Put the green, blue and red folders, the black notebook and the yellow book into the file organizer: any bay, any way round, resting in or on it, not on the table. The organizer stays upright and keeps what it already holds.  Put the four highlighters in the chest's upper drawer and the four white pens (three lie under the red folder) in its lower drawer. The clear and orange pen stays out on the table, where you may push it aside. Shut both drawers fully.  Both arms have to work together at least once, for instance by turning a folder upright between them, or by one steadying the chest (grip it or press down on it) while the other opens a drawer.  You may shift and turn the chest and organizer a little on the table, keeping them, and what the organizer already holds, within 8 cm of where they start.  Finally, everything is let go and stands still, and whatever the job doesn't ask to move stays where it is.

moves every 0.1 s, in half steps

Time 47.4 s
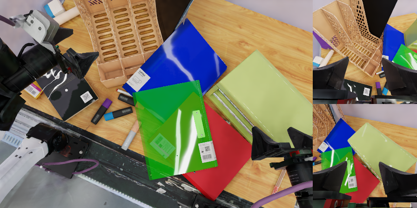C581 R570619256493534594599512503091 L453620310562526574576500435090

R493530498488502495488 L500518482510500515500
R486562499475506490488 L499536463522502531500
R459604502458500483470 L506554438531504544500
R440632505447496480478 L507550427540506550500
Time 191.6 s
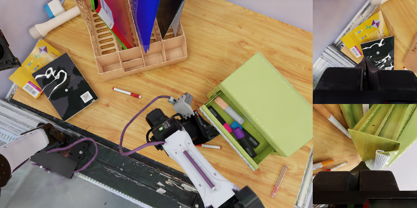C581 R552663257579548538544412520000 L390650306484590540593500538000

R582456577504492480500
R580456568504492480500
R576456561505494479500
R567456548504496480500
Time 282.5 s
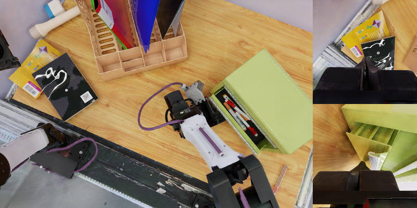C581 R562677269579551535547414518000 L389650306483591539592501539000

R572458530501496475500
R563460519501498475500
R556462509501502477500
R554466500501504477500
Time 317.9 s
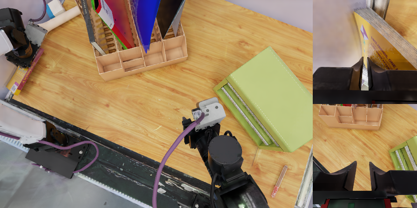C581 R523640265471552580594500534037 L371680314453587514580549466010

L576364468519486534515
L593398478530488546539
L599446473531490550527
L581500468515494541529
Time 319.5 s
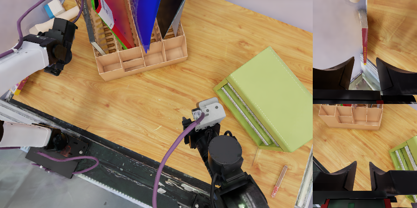C581 R523640265471552580594500534037 L394667311432567528562574473059

hold
L482504510504504502500
L465508523505508503500
L447514528508506503500
L440512538513504502500
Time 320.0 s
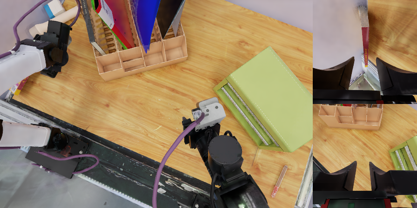C581 R523640265471552580594500534037 L388670310430566526560575472059

L449520542514504501500
L458530543511504498500
L472538535509504495500
L481540527506504495500
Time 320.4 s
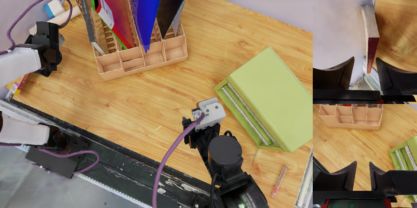C581 R523640265471552580594500534037 L381674312428565525559576473059

L493526522507504493500
L500514521509504495500
L502514523510504494460
L499520523510504494460
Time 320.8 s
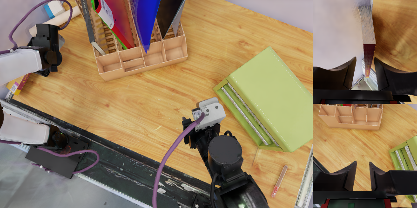C581 R523640265471552580594500534037 L380677312428565526559576473035

L498520518507502493460
L501514516505502493479
L502506511505502493484
L502504506502500493488
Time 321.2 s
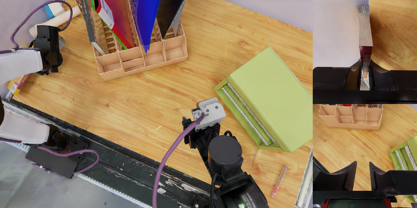C581 R523640265471552580594500534037 L379679312428565525559576473014

L515492492498500494488
L528478478495498494488
L540446473493500495490
L547416472490504495490
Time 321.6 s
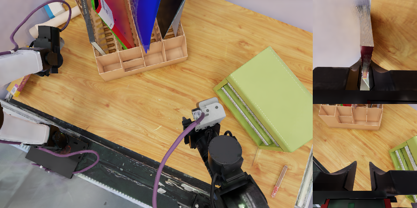C581 R523640265471552580594500534037 L381676309428565523560576474013

L545400487493506495490
L537394502500506494490
L524406518509502495490
L520420528516502494490
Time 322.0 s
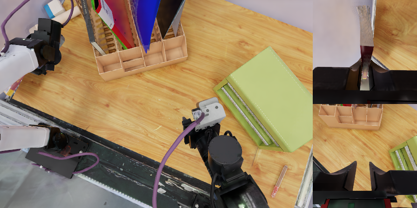C581 R523640265471552580594500534037 L386664308429566523560574470013

L515444526514502495490
L511460522514502495490
L510468520513502496490
L510470523514502495490
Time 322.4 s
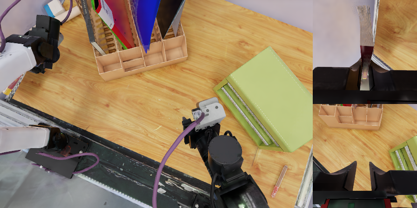C581 R523640265471552580594500534037 L386662307429566522560574469013

L511470525516502497490
L510470526516502497490
L510472526516502497490
L506480519510502496490
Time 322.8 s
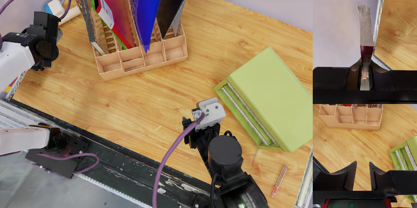C581 R523640265471552580594500534037 L387658310430566527560575473013

L504492510506500498490
L503502503
L501504501
L500504500
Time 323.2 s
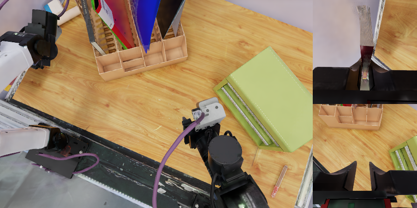C581 R523640265471552580594500534037 L387657311430566528561575474013

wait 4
L521480500513500494490
L541458501526500487490
L558432505541502483490
L565412509549502480490
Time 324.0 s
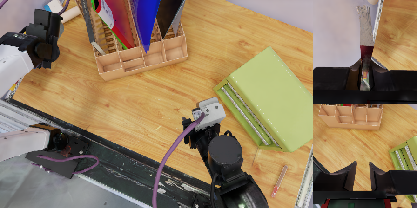C581 R523640265471552580594500534037 L394652312434566537564575482013

L570400513559502477490
L577400514561502475490
L584398516567502473490
L585390520571500472490
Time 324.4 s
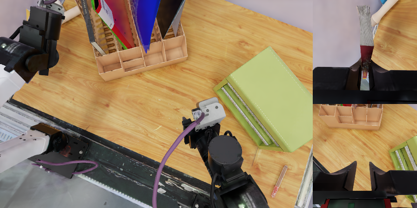C581 R523640265471552580594500534037 L408637315447559561574567500013

L584386522573498470490
L584384525576496468490
L585388526576494465490
L589390531577494463490
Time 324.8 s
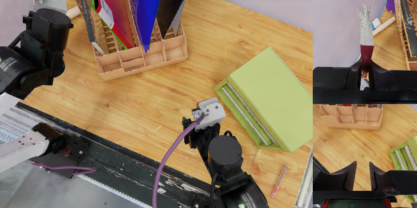C581 R523640265471552580594500534037 L423623317458545579584553514013

L592394534575492458490
L594398534574492453490
L597410534570492449490
L603426534563492447490
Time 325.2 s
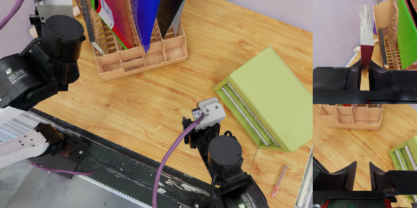C581 R523640265471552580594500534037 L439612320468527591592531524013

L603454534551494449490
L599474533541494450490
L581490527529496458490
L568500522522496464490
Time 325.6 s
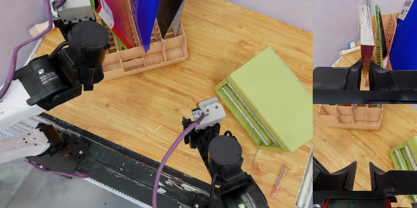C581 R523640265471552580594500534037 L454611324473518594596511526013

L544490520519498473490
L529478517518498478490
L514488531522498480490
L505506544529498482490
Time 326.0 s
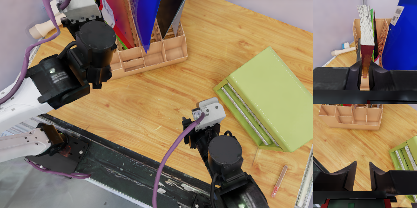C581 R523640265471552580594500534037 L459611326475514596597500525013

L494552551526498490490
L484590552523496498490
L486594539514498504490
L491582526508500503490
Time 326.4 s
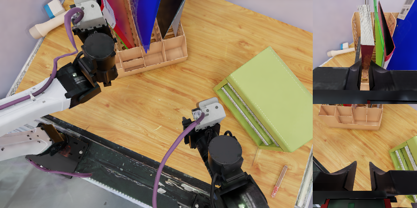C581 R523640265471552580594500534037 L456626331471509595596502529013

L498540515507504499490
L498512510507504493490
L497518511509502492490
L498536513509502492490
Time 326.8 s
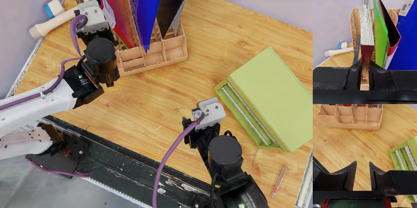C581 R523640265471552580594500534037 L457629332472506596596499529013

L497562511507502493490
L495578510504502496490
L494582508504504496490
L495576507504504496490
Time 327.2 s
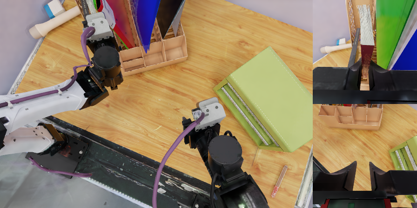C581 R523640265471552580594500534037 L457641332471507596596500529013

L494568505506502495490
L494562505504502496490
L491554502
L490550501503502497490
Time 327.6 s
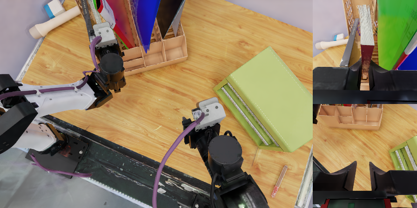C581 R523640265471552580594500534037 L457651333471507596596501529013

L489536499501502499490
L489522499501502501490
L489512499501502499520
L489510499501502499520
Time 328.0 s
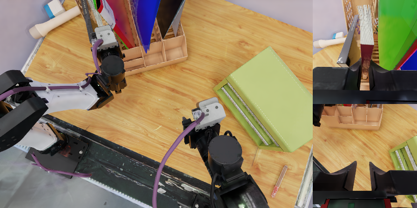C581 R523640265471552580594500534037 L457653333471507596596500529022

L489512499500502500518
L487516498
L486518499
L486518499
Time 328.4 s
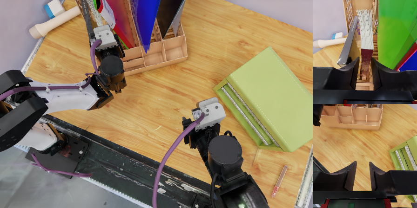C581 R523640265471552580594500534037 L457653333471506596596499529031

L487518498497502505500
L493516498497502505500
L499510499
hold
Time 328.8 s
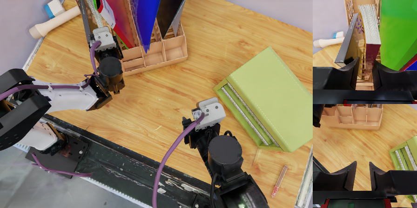C581 R523640265471552580594500534037 L455655333472507596596501528031

hold
hold
hold
L497500470497496503500
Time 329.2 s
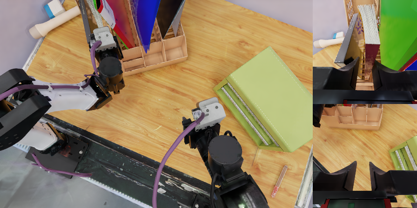C581 R523640265471552580594500534037 L455655333472507596596502528031

L495502440495490507500
L499484415494494511500
L503460398495496512500
L493422423497498505500
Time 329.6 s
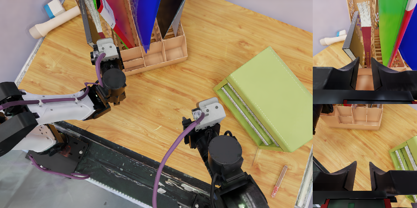C581 R523640265471552580594500534037 L457652322474508596596506526031

L477400451499498501500
L470408476501494499500
L479418489503494495500
L493448495502494496500
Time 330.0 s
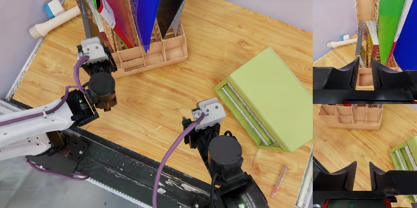C581 R523640265471552580594500534037 L455639317474507596597502526031

L499468499
L499480499
L500480500
L500478500503496495500
